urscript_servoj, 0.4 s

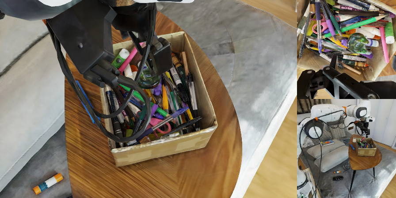R joints -5 30 2 -65 0 103 13, 739 -47 179, 15 -2 -99, 27 96 2, 84. Camera 528 -239 557, 36 29 -89, 65 -76 1
servoj([-0.0929, 0.5153, 0.0296, -1.1299, -0.0029, 1.7914, 0.2239])
rq_move(1)

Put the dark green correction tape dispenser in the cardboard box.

servoj([-0.0946, 0.5152, 0.0297, -1.1093, -0.0015, 1.7702, 0.2217])
rq_move(0)
